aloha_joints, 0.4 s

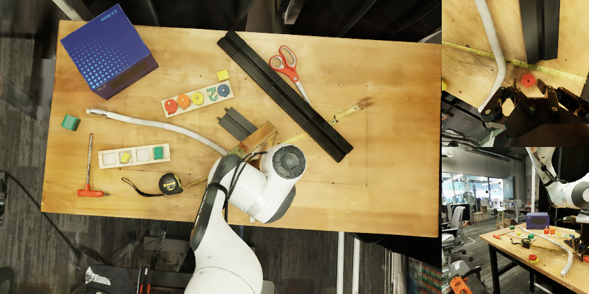R joints -2 30 -16 -115 10 142 109, 571 -192 10, -2 -1 -100, 71 -70 0, 54. Camera 547 -51 1023, 6 1 -100, 12 -99 0
[-0.040, 0.516, -0.282, -2.004, 0.183, 2.478, 1.908, 0.64]

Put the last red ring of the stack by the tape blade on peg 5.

[-0.047, 0.514, -0.273, -1.994, 0.207, 2.469, 1.899, 0.64]
